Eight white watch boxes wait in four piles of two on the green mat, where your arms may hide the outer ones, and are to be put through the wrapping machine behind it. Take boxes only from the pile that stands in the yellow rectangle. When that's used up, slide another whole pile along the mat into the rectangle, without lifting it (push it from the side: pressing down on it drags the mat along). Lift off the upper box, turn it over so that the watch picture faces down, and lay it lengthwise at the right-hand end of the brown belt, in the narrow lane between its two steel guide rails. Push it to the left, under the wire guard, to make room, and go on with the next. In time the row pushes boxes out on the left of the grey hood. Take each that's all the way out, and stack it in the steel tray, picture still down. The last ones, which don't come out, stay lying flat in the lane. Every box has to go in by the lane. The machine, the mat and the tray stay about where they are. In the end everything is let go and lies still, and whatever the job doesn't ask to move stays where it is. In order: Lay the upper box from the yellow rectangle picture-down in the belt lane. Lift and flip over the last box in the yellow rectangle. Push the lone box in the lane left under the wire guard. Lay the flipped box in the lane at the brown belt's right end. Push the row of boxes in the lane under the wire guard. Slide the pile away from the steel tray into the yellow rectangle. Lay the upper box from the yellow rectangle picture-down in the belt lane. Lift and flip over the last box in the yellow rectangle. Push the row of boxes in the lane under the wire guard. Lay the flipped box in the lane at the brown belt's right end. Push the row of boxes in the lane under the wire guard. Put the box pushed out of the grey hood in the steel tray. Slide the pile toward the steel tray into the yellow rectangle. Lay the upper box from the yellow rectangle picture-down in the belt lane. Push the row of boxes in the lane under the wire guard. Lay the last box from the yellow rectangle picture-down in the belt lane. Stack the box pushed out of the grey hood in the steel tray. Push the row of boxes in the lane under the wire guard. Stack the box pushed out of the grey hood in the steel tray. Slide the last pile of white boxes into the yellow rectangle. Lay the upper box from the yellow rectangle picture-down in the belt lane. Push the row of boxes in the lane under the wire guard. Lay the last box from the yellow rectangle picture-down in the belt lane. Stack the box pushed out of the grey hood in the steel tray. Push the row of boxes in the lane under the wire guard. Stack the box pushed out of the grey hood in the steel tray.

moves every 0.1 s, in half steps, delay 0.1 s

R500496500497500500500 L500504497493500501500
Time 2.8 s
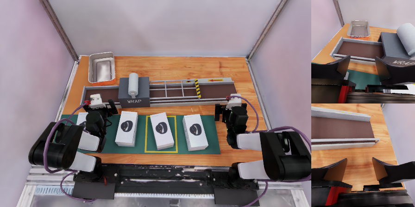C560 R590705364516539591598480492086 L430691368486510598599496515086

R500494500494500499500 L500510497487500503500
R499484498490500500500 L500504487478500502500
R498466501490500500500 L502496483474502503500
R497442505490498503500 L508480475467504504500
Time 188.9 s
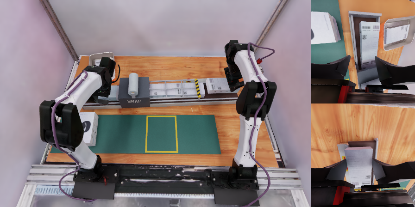C560 R599695396547588503504502400079 L427688375450582526500470596086

R500498487 L462536492481486515500
R499500493 L469534494483490514500
L471536493480490514500
L472536487480492514500
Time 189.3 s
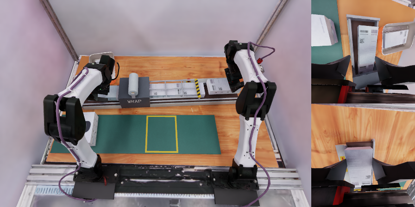C560 R599694395549587501504499400079 L425690379447582523497471596086

L473534489482492512500
L472536484482492512500
L473536486482492512500
L474536487482492512500
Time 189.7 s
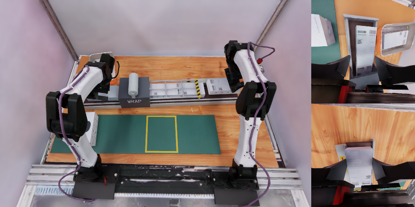C560 R599694394549587501504498400079 L425691381447582522496472596086

L476534483482494512500
L477532478482494512500
L475530472482494512500
L475528472482494512500
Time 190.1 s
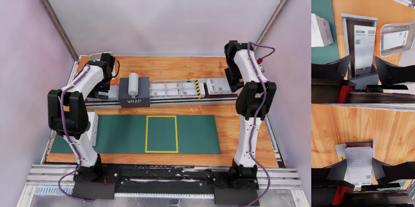C560 R599694394549587501504498400079 L424691383447582522496472596086

L476528473482494512500
L477528472482494512500
L480526472483494511500
L484518477488496507500
L489508483494498505500
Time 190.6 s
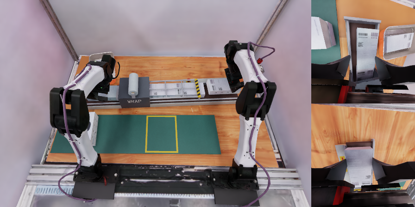C560 R599694394549587501504498400079 L422694381444581516495477597086

L494504489
L499504493
L502504493
L502506493
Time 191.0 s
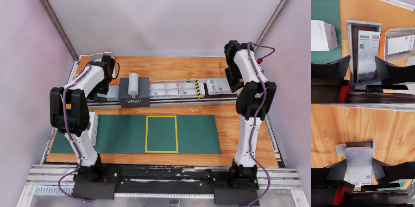C560 R599694394549587501504498400079 L421694380442580515495478597086

L503504495
L503502497
L504498502
L504496502
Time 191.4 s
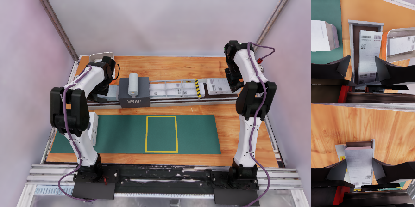C560 R599694394549587501504498400079 L421695379442580514495480598086

L504498502
L503498503
L501496502
L503496503
L503496503
L503496503
L500496503
L501496502
R498510501503500503490 L509500511
R499518506505500506490 L518502522506502498500
R498530507505500509490 L518506529
R494526512508500509490 L520512535504504499500
R499520511508500507490 L521518539
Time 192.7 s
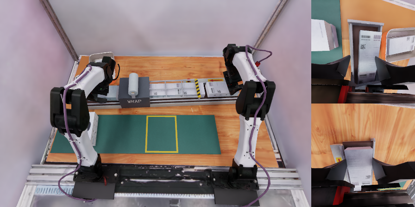C560 R598700394548588499505496400079 L421695380442580514495479598086

R502518506507502505490 L523526541499504498500
R505508503505502503490 L523528541
R506506501 L523526541497504500500
R507498502503502503514 L521518532
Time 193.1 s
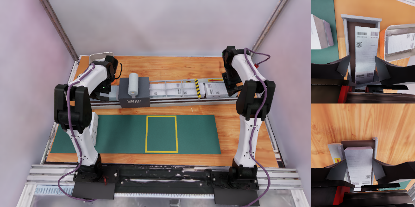C560 R597703394546589500506497400079 L423697384442580515496479598086

R507492505503502500507 L516514523
R514496504500498513506 L511510514
R520500502496494524500 L509508511
R541498503495494535500 L509508511
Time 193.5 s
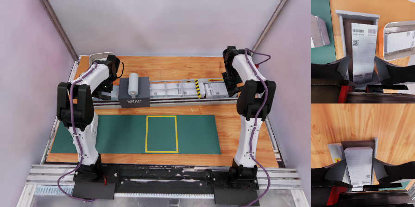C560 R598703393544590500506497400085 L424698386442580516497479598086

R558494505497496541500 L509508511
R565496507497498538500 L506510508
R561506499496500537500 L504508502
R537512501497500528500 L502504499
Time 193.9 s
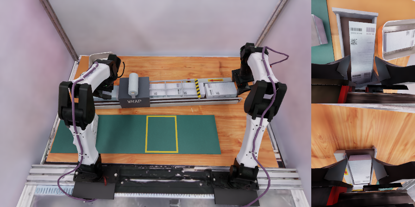C560 R609701395530595501505500400085 L425699387442580516497479598086

R515516503498500522500 L502500499
R498518501498498520460 L499504493493502498500
R493520503497498518460 L497508487485502497500
R491518502498498514461 L499510486478502498500
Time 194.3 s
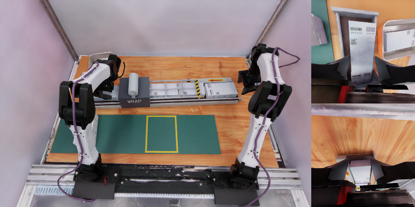C560 R614702395521598501504500400061 L425699387442580515497479598086

R493514503499500511489 L497512484472502497500
R498510501498500507493 L496512480465502498500
R500508500 L494512474459502497500
R503508500 L495518478459502497500
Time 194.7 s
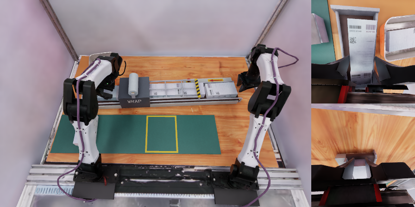C560 R613703395517599501505500400036 L426701388443582508497489599086

R501508502 L495524481460502499500
R503506500 L492522486470500498481
L491524492479500496481
L490524490487500497485
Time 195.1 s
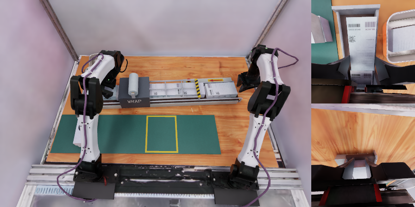C560 R613704396516599500505499400036 L427701388443582497498502600081

L489522493494498499488
L489522493496498498488
L489522493496498498488
L488502492
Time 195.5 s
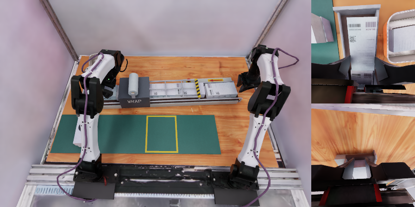C560 R613704395515599499505499400036 L427701388443582496498504600079

L488482489
L488464482
L486446476
L485430471497502500490
L483414470497504500490
L480400491504512499490
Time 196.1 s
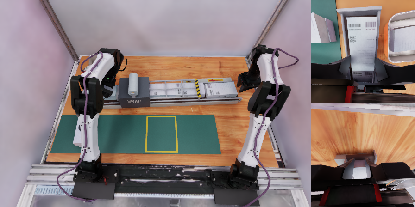C560 R613704395515599499505499400036 L427699387443582494498506600079

L478390510512518498490
L475402530513532497490
L474420541510544500490
L474448547506554501490
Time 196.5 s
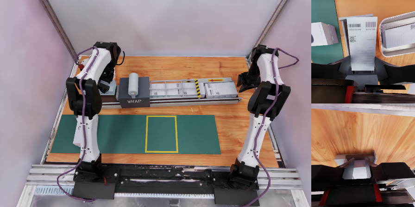C560 R613704395515599499505499400036 L426689390445583501507503600079

L476464556507560499490
L475472564507564499490
L474476567509564498490
L474476573510566500490
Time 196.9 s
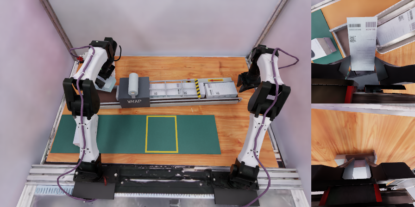C560 R613704395515599499505499400036 L424688397448584514532504595079

L474476580513566500490
L477468583517566502490
L477462586520568502490
L478464584517568502490
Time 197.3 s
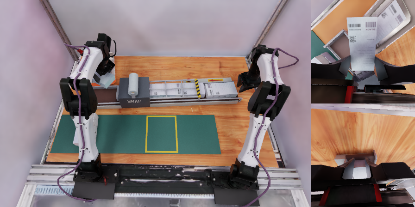C560 R613704395515599499505499400036 L421688406456585528557502582079

L478466582517568502490
L477472577515566503490
L479478579514566504490
L479488573508564504490
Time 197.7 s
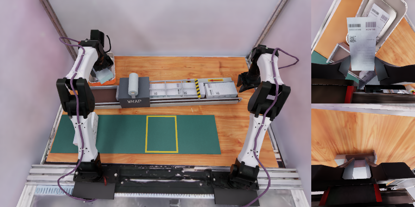C560 R613704395515599499505499400036 L419687413467585541578500562079

L481492569507564502490
L482494566507560502490
L481492556510554502490
L483490552510546502490
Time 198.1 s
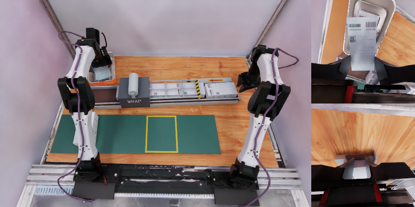C560 R613704395515599499505499400036 L417690421479586546592501540079

L487486538510532502490
L487482538514524502490
L487484531513518500490
L484484534513516500490
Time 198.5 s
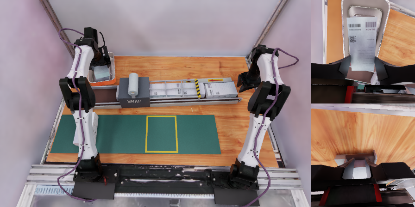C560 R613704395515599499505499400036 L416692424485587548596502526079

L480486536514514499490
L479488538516512500490
L481488533513512500490
L484480534516510500490
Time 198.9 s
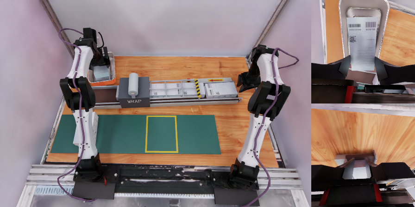C560 R613704395515599499505499400036 L415693426488587548598501522079

L487476531516508500490
L488476523514506499490
L488474523514506499490
L488474523514506499490
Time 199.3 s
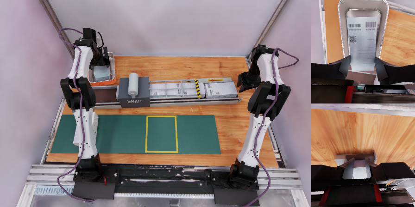C560 R613704395515599499505499400036 L415694427489587549598501520079

L488472523516504500490
L488474523514504502490
L494476521513502500490
L498478514510502500490
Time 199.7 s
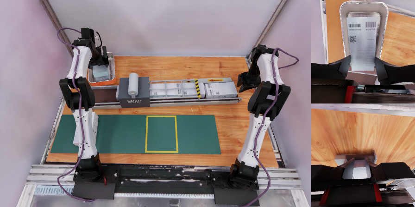C560 R613704395515599499505499400036 L413694429490585551598501519079

L502482509507502499490
L502484506
L501486502
L502488499
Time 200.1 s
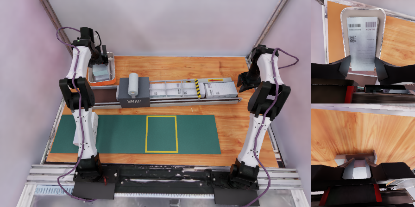C560 R613704395515599499505499400036 L413693430491584554598500518079

L500488497
L500488497
L500488497
L500490497
L500490497
L500494497
hold
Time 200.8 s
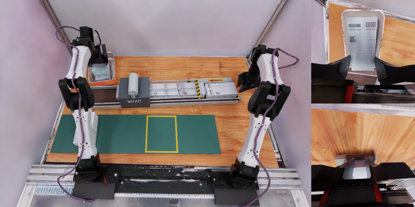C560 R613704395515599499505499400036 L413691430491583555598500518079

L500506497
L500510497
L500508497
L500508497
L500508497
R487500500501502502500 L504504502501500502490
R476498499501504504500 L508500504506500501490
R466494496501504507500 L508510501
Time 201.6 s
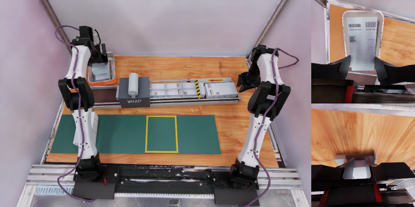C560 R613704395515599499505498400036 L413691430491583555598500518079

R458490495502504512500 L504514502506500501490
R446484497503504513500 L501518504506498501490
R439482498504504515500 L501524504506498501490
R437476502507504515500 L501530502503498500490
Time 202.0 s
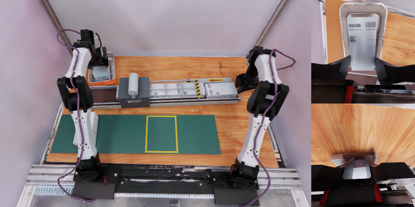C560 R610706394513599497504496400036 L413695428491584553598500518079

R433474503508504517500 L500530500500498500490
R424474507508504517500 L501516507
R419476508509504518500 L502512506
R414476508508504517500 L501506504503498500514
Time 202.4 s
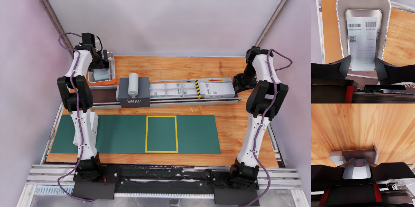C560 R607706394512599497503497400036 L413699427491585552598500518079

R400476506507502518500 L501500504503498500507
R386478505507500518500 L501500504503498500507
R379478503506500521500
R374478496505502522500 L504500489497498500500
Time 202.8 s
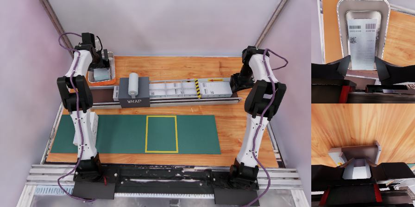C560 R602706395513599499502498400036 L413698428491584554598500518085

R374478496505502522500 L506498475492496499500
R371480493502502522500 L506484469494494499500
R373478492502502522500 L505472465494490499500
R373480489500502523500 L507468461502482499500
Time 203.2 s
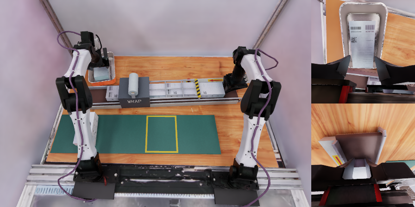C560 R592706395513599499503498400036 L413694427490583555598499518085

R373482486499504521500 L508466462506472498500
R375480488499504521500 L508484452506460498500
R372478488500504523500 L509492457510450497500
R369478487500504523500 L510508448510442497500
